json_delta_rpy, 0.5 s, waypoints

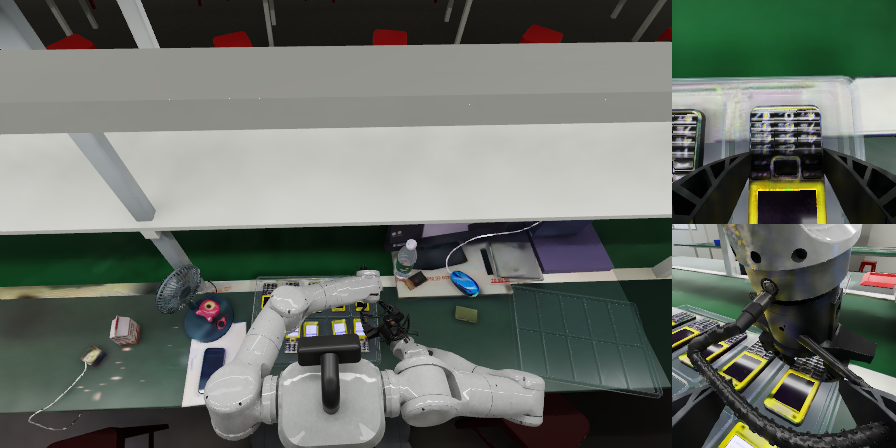R 336 -165 103, 83 44 -34, 47 -88 0, 80. L 456 -143 19, 35 -1 -94, -5 -100 -1, 61. Camera -135 3 1391, 55 -4 -83, -6 -100 1

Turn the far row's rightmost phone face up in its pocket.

{"right": {"position": {"x": 0.1, "y": 0.0, "z": 0.1}, "rotation": {"roll": 0.0, "pitch": -0.1, "yaw": 0.0}}, "left": {"position": {"x": -0.2, "y": -0.1, "z": 28.8}, "rotation": {"roll": 0.1, "pitch": 0.1, "yaw": 0.2}, "grip": 1.00}}
